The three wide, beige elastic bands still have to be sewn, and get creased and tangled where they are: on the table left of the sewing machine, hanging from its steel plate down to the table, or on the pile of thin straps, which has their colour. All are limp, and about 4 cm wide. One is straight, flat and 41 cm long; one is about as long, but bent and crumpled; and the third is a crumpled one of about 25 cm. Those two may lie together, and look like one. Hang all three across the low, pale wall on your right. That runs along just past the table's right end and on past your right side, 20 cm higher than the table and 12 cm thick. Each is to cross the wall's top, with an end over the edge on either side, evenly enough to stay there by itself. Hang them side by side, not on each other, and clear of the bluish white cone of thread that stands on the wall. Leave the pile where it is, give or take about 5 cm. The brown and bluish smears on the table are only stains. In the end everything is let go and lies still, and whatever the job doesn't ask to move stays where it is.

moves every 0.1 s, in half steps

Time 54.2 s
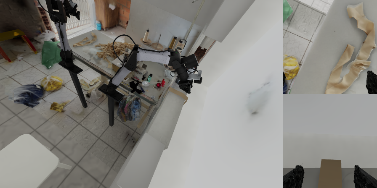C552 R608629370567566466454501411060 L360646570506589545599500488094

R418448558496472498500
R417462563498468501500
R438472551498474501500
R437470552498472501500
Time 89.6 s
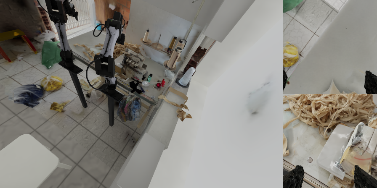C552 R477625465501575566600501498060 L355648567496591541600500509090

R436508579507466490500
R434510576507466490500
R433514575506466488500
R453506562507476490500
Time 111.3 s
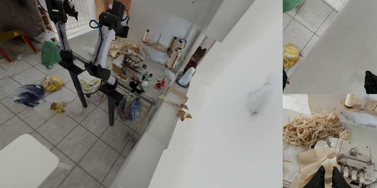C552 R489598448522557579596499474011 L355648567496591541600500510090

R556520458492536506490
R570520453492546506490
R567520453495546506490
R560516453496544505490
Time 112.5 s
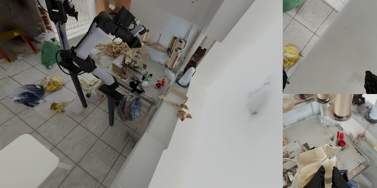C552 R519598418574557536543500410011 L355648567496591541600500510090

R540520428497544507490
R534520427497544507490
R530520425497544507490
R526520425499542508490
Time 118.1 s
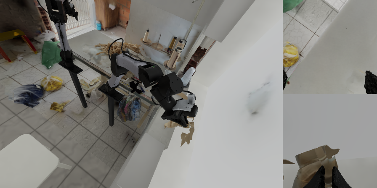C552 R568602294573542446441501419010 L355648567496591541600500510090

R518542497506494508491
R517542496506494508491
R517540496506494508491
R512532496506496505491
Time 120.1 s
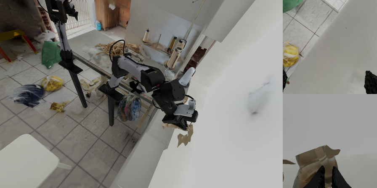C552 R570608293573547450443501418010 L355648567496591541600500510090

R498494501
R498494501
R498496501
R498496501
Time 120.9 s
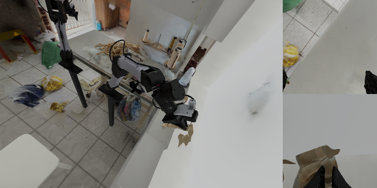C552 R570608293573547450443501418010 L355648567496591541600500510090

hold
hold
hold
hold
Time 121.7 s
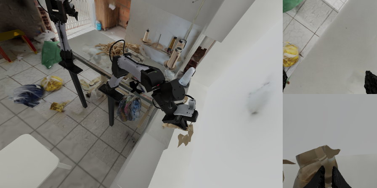C552 R570608293573547450443501418010 L355648567496591541600500510090

hold
hold
hold
hold
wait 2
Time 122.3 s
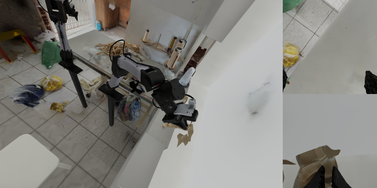C552 R570607293573546450443501418010 L355648567496591541600500510090

hold
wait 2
R479514512507500510491
R457526526512500521491
R438538537518500529491
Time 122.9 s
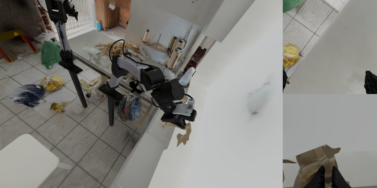C552 R568609296571551452443502418010 L355648567496591541600500510090

R427544542520498532491
R418552541520500535491
R415562538520500535491
R436554528515500528491
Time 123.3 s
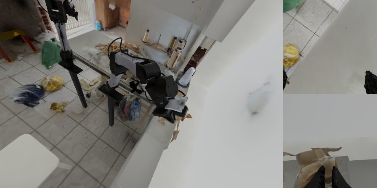C552 R558613303565563457444502417010 L355648567496591541600500510090

R442574526519500531491
R446590521521500534491
R455612512524502537491
R463616504524502537491
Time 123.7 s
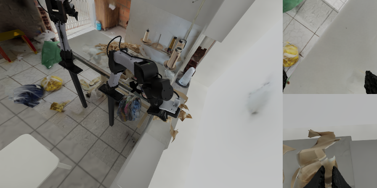C552 R553621307558573463444502417010 L355648567496591541600500510090

R474608498520502535491
R482600496518500532491
R488602494519500531491
R489596491518500526491
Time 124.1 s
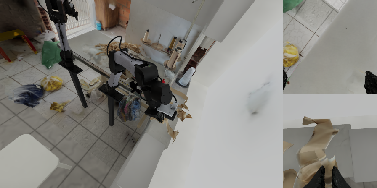C552 R550626307552578465443501418010 L355648567496591541600500510090

R493598490518500526491
R494598492518500526491
R495594493517500524491
R497594495519498523491
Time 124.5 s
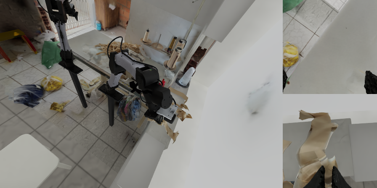C552 R550630307549581467443500418010 L355648567496591541600500510090

R497592495519498523491
R497590495519498523491
R496590498519498523491
R496582498516498523491
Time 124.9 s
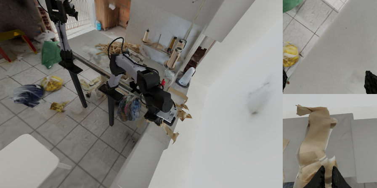C552 R550634306546583469443501418010 L355648567496591541600500510090

R496576498514498520491
R494572499514498520491
R494570499514498517491
R496566498514498517491
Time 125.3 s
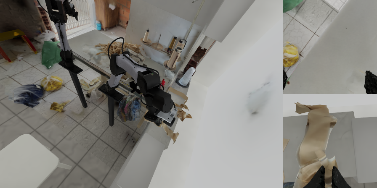C552 R550635306545584469443501418010 L355648567496591541600500510090

R496566498514498517491
R496560498513500515491
R494540502508500511491
R495516503503500505491
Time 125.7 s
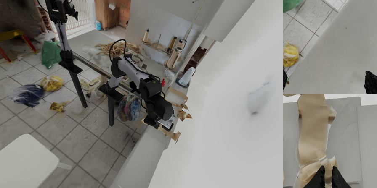C552 R550643306539588475443502418010 L355648567496591541600500510090

R497498502
R497498502
hold
hold
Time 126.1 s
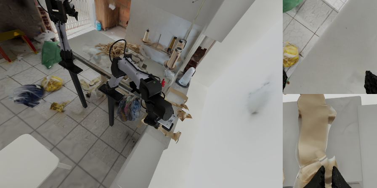C552 R550644306539588475443502418010 L355648567496591541600500510090

R498498501
R498498501
R498496501
R498496501
R498496501
hold
R498506501
R498514501
R498514501500500500527
R498514501501500502527
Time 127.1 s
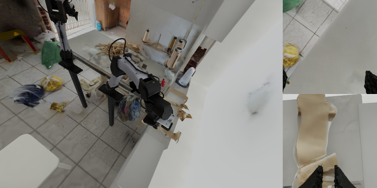C552 R549645307539588475443501418026 L355648567496591541600500510090

R502510499501500502519
R505496494
R507492495
R507492495
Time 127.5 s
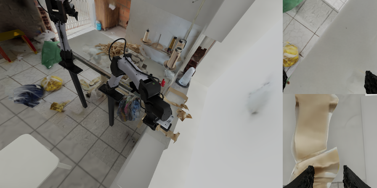C552 R549646307538589475443501418036 L355648567496591541600500510090

R503460498494500492500
R499428498490500485500
R495398503486500480500
R490378507484500477500
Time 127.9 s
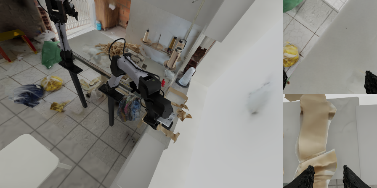C552 R549640306540587472443500418036 L355648567496591541600500510090

R492376540485498476509
R491378570488498476509
R494396592491498480518
R502414599494498482513
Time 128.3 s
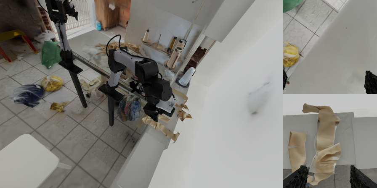C552 R548625315547581466445497417054 L355648567496591541600500510090

R508440597500500486506
R504456588502502489513
R499462582500504490513
R498458580500504490506
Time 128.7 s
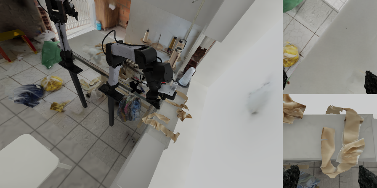C552 R550619330552579468449499414069 L355648567496591541600500510090

R496452581497504490512
R495448579496504488512
R494454575497504490507
R490466551500506490500
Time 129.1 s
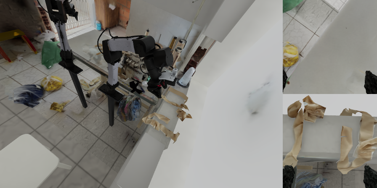C552 R552612343556576468453499412081 L355648567496591541600500510090

R492472540501508492513
R491476533503508493513
R494476536500506493506
R493470532499504491500
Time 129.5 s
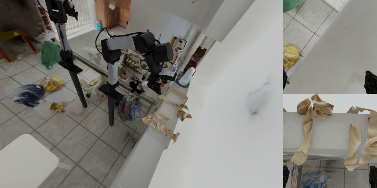C552 R552611349557577470454499411094 L355648567496591541600500510090

R490466527497506490500
R489468520497506490500
R491468519499506491500
R493468517499506491500
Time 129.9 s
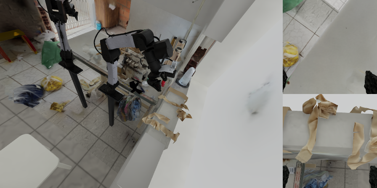C552 R552610352557577470454499411094 L355648567496591541600500510090

R493466517499506488500
R494466516499506488500
R493468510499506488500
R492468506496506488500
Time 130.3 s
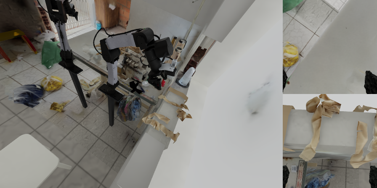C552 R552610355557577471455500411094 L355648567496591541600500510090

R491468501496506488500
R491468501496506488500
R494470502496506488500
R496470501497506490500
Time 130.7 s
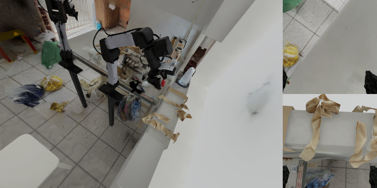C552 R551609355557576470454500411094 L355648567496591541600500510090

R496472501497506490500
R499478498499504491500
R500490500
R503494498
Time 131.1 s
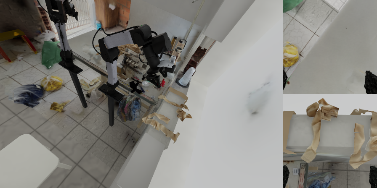C552 R550606355559574468452501412094 L355648567496591541600500510090

R505498497
R505498497
R505500497
R505500497
R505498497
R505500497
R503500498
R503500498
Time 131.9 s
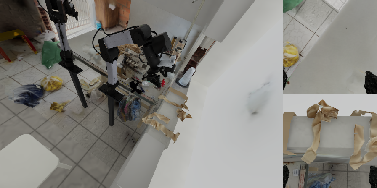C552 R551605355560573468452501412094 L355648567496591541600500510090

hold
hold
hold
hold
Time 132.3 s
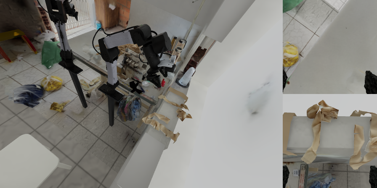C552 R551605355560573468452501412094 L355648567496591541600500510090

hold
hold
hold
hold
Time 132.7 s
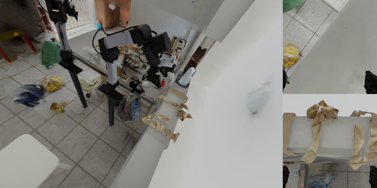C552 R551605355560573468452501412094 L355648567496591541600500510090

hold
hold
R503504500
R502504499
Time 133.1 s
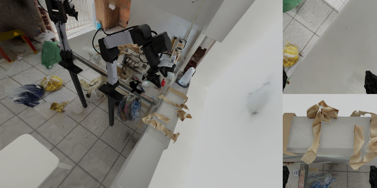C552 R551605355560573468452501412094 L355648567496591541600500510090

done
